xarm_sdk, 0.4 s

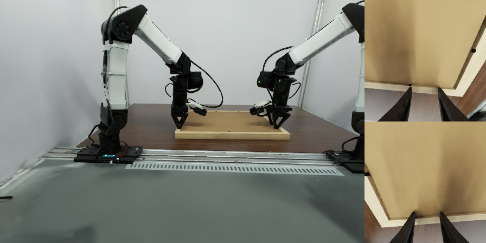R 239 -214 37, 6 2 -100, 100 2 6, 44. L 209 190 40, 5 3 -100, -100 -7 -5, 49. Camera -560 130 303, 95 6 -31, 6 -100 0
right.set_servo_cartesian([238.9, -214.1, 36.6, 176.7, -1.2, 90.9])
right.set_gripper_position(395)
left.set_servo_cartesian([208.9, 189.7, 39.5, -176.9, 1.6, -85.8])
left.set_gripper_position(436)

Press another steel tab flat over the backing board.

right.set_servo_cartesian([234.8, -220.1, 29.6, 179.9, 0.7, 96.6])
right.set_gripper_position(391)
left.set_servo_cartesian([204.6, 184.7, 30.6, -180.0, 1.8, -91.4])
left.set_gripper_position(439)
